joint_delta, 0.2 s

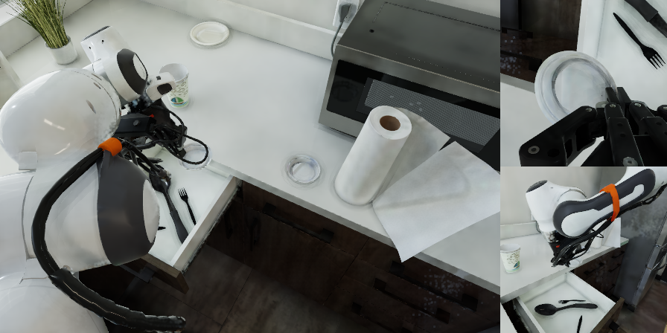R joints 38 29 2 -91 -23 105 38, 530 334 77, 5 -41 -91, -18 89 -41, 6. Camera 149 -121 799, 50 31 -81, 53 -85 0

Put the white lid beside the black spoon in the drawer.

R500521492465489565538500
